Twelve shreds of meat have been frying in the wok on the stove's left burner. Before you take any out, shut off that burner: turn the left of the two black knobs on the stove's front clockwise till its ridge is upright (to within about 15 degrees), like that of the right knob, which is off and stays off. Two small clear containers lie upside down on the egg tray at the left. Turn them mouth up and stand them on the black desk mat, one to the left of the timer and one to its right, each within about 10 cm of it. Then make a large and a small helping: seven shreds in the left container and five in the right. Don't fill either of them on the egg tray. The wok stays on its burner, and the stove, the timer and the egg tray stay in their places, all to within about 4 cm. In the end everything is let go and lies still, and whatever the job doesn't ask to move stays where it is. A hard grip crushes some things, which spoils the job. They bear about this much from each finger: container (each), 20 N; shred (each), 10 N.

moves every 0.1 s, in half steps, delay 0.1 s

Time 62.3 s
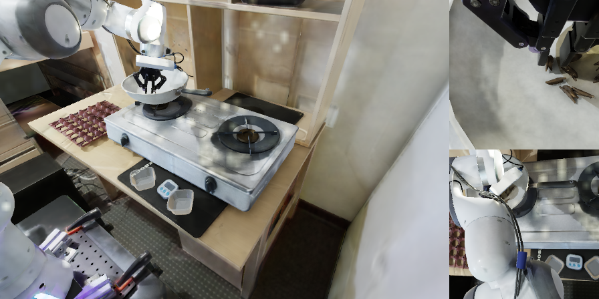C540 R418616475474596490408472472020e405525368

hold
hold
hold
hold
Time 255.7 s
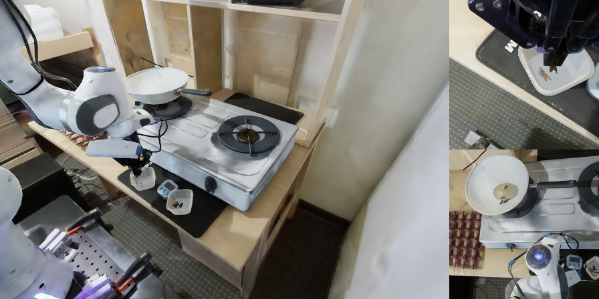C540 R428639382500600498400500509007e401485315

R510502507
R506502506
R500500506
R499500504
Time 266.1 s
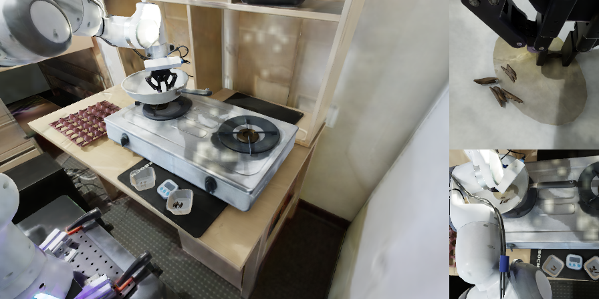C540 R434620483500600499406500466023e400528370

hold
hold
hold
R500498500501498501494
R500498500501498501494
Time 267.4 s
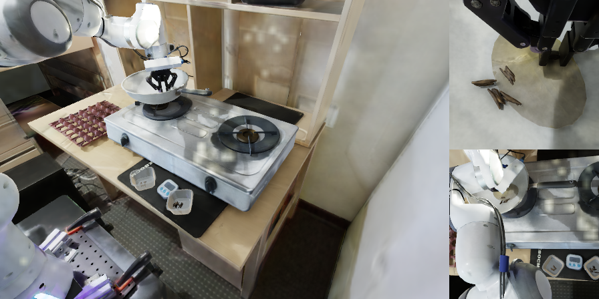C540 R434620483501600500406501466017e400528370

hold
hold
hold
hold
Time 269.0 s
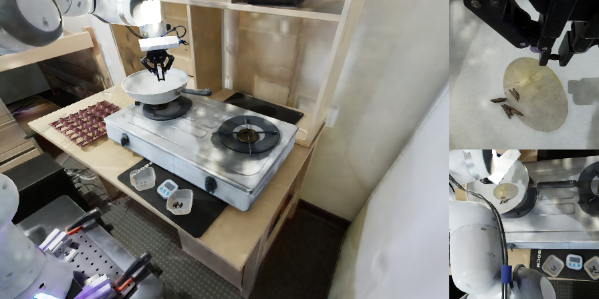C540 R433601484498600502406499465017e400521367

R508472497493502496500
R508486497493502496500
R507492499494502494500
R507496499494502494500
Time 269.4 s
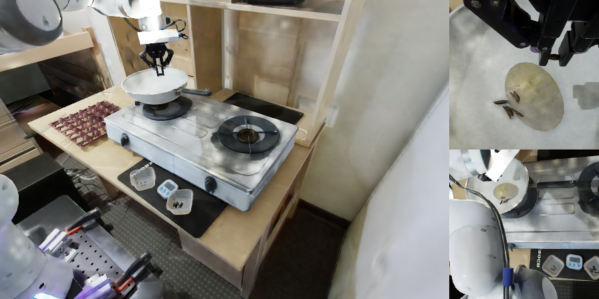C540 R433595483497600502406498465017e401521366

R506498497494502494500
R506498497494502494500
R504498499494502494500
R504498501494504494500
R501500504496504496500
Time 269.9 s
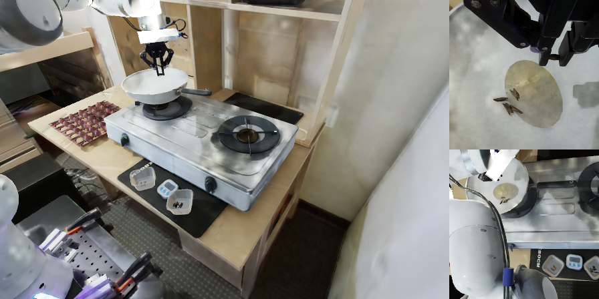C540 R433595482498600501407499464017e401521366

R503504506
R503506506
R504506504
R503502503
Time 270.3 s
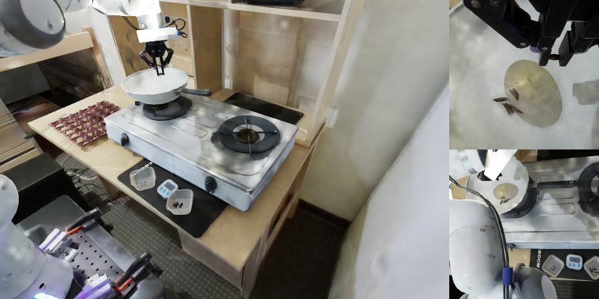C540 R434595483500600499406499466017e401523367

hold
R499496499
R499496499
R497498497
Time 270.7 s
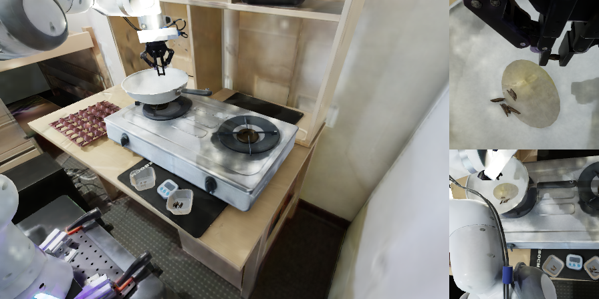C540 R434595483500600499406500466017e401523368

R497498497
R497500497
R497500497
R497500497
R497500497
R497500497
R497500497
R497500497
R497500497
R493496467501502501500
R488490439501506501500
R482484400501510501500
R475478367503514500500
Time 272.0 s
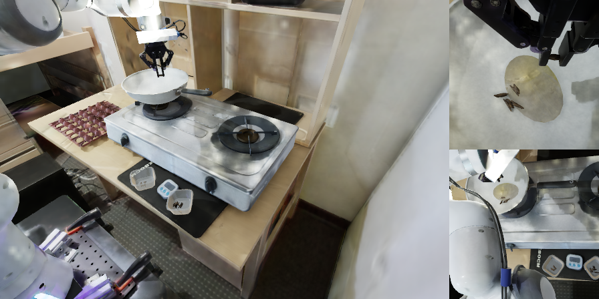C540 R434595480500600498405499467017e400519365

R474480343503518500500
R473486327503520500500
R474500317504522501500
R478510319506522500500
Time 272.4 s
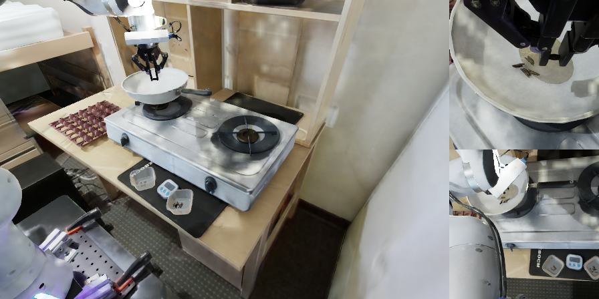C540 R432592462500600497403500477017e396503351

R480528326506520500500
R481540333506520500500
R482554343507518499500
R487564353508516497500
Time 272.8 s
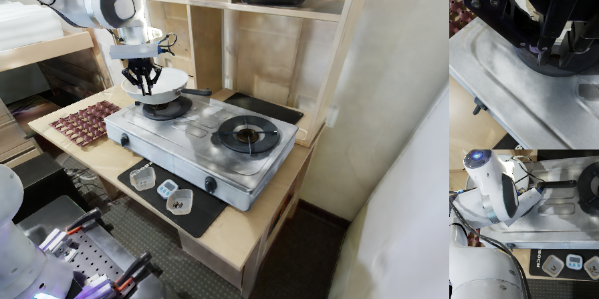C540 R430597437499600496401499488017e396490332

R489570361510516499500
R491574368510516499500
R494574374510516499500
R496574380508514497500
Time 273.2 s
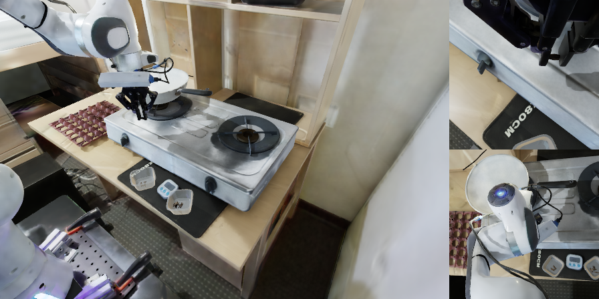C540 R429609415499600496400499497017e399486319

R499574388508514497500
R503576398510514496500
R506574415510514496500
R507572428510512496500
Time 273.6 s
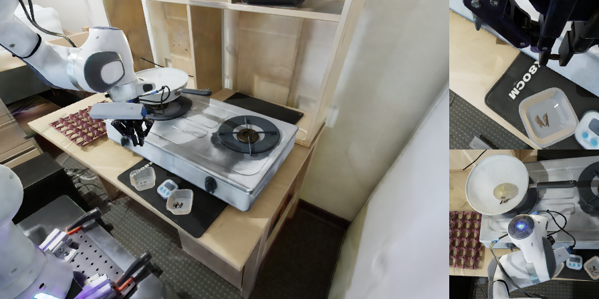C540 R428623397499600496400499505017e401484312

R509564446508510497500
R512558458508510497500
R516550473507508496500
R518546485507508496500
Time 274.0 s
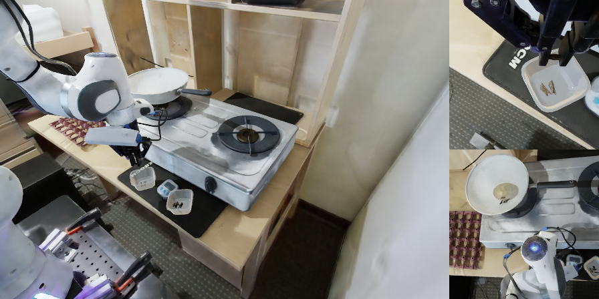C540 R427634386498600497400498509017e401484311

R517534497506506497500
R518526504506506497500
R520514511506502497500
R518508516506500497500
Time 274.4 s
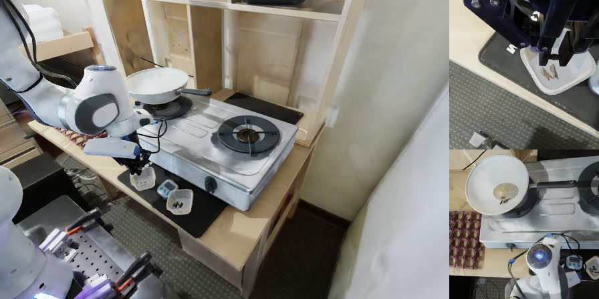C540 R427639382498600497401499513017e401485314

R518502518506498497500
R518500518506498497500
R517500520507498496500
R517500520507498496500
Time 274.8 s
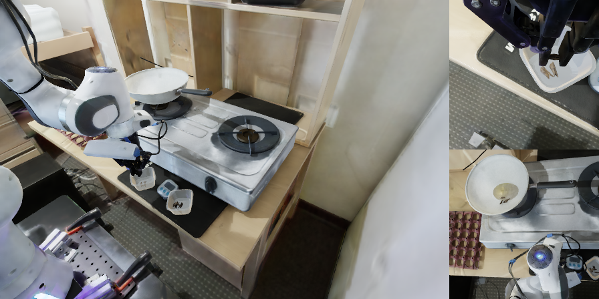C540 R427639382498600497401499514017e401485315

R515502516
R511502509
R508502506
R504500504
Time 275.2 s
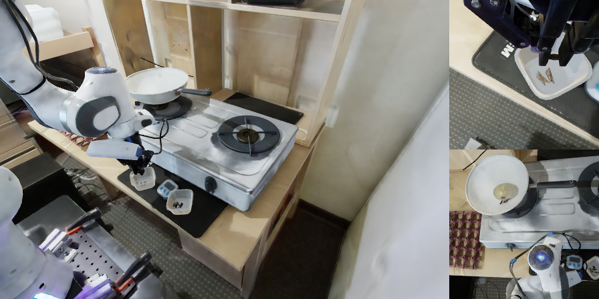C540 R429639383500600500401500513017e401485316

R501498504
R499498504
hold
hold
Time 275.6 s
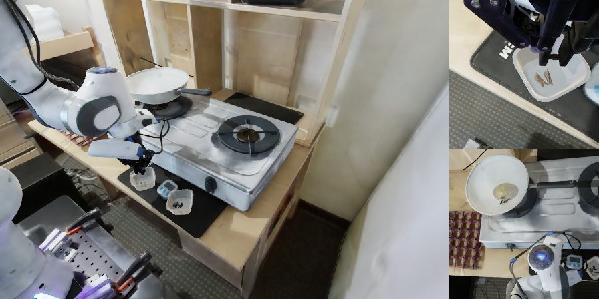C540 R429639384500600500401500513017e401485317

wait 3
R500514497
R500526497
R500534497
R500540500
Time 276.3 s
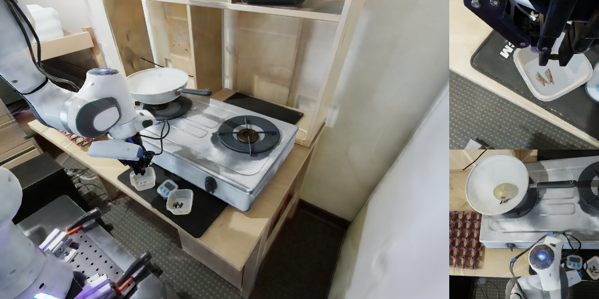C540 R429640384499600500401499514017e401486317

R501534501
R503528503
R506518503
R507508504
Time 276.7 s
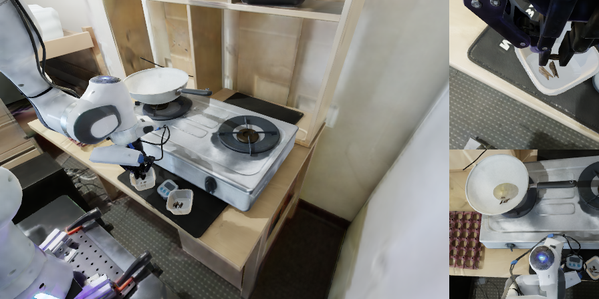C540 R428646383499600500401499514017e399487324

R506502503501498499506
R504500504501498499506
R503498503
R503498503
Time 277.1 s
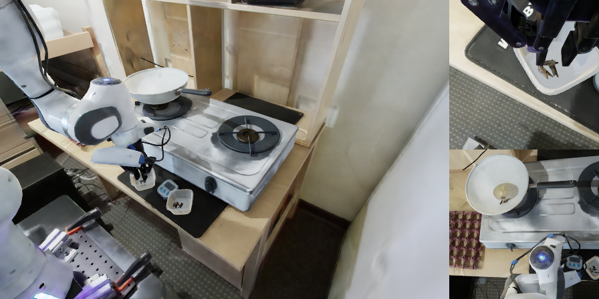C540 R429646383500600499401500514024e399488326

R501470501
R500442497
R499400507501504501500
R490364513500508503500
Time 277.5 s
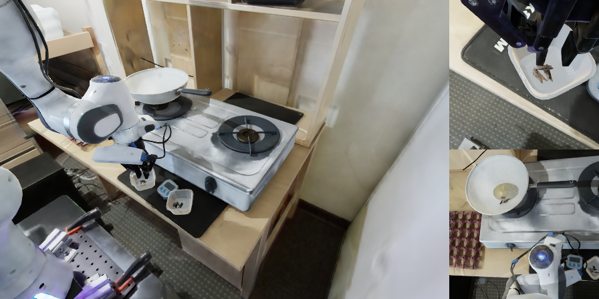C540 R431644384502600500401502512024e400487323

R484348541500512506500
R486346562501516504500
R490362583500518503506
R492382598497520500506
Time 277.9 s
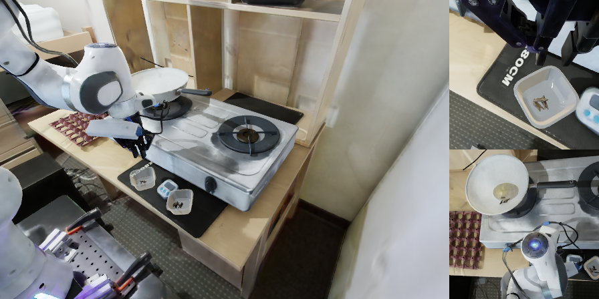C540 R430625392499600502401499516024e402484307

R491402610494520500500
R488414619492522500500
R489424626492522500500
R492430631490522499500
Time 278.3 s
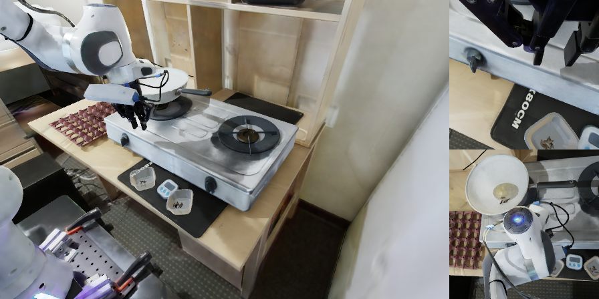C540 R430608409499600504403498523030e401484307

R495438637490524499500
R496444641490524499500
R496456647490526499500
R495464651490526499500
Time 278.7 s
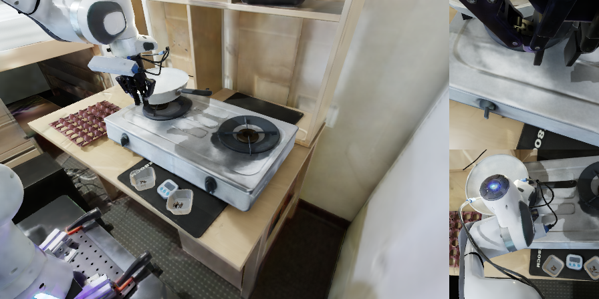C540 R429598426499600504405498531030e398485318

R494482656490528499500
R491496658490528499500
R491514658490530499500
R491526656490530499500
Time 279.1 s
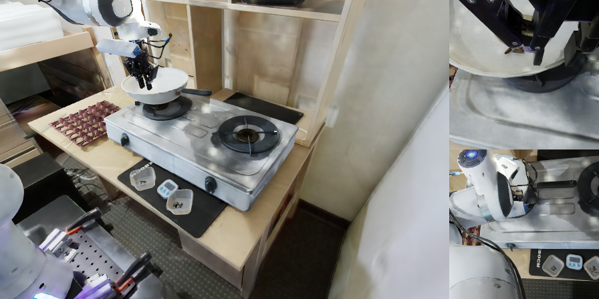C540 R427594450498600504409497542030e395493337

R495546634490528499500
R497558616492524497500
R500568582492520497500
R498572558493518499500
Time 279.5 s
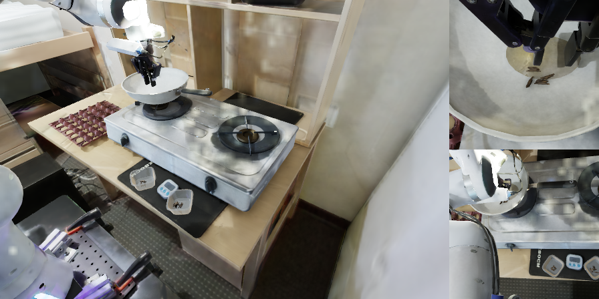C540 R426601469499600502414498551030e394506355

R500562534493514499500
R498552521496512499500
R500536514496510499500
R499524510499508499500
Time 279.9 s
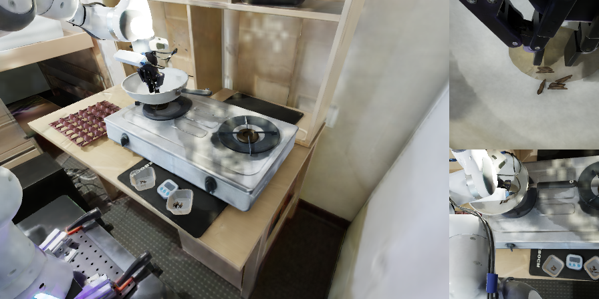C540 R426613474499600500416499554030e394515362

R500512508501508499500e508508506
R499504507501508499500
R500500506501508499500
R503498503500506497500
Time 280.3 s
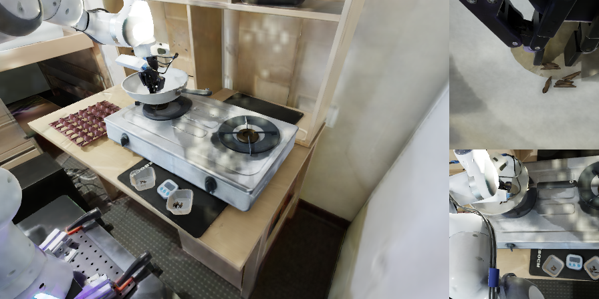C540 R425616475498600500416498554030e394517364

R504498501499506496500
R501500501499506496500
R501500501499506496500
R501500501500506494500
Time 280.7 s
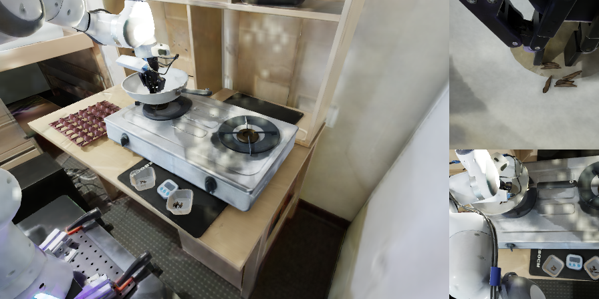C540 R425617475497600500416498555030e395517364

R503498503500506494500
R504496501500506494500
R503496500499506496500
R503494500499506496500
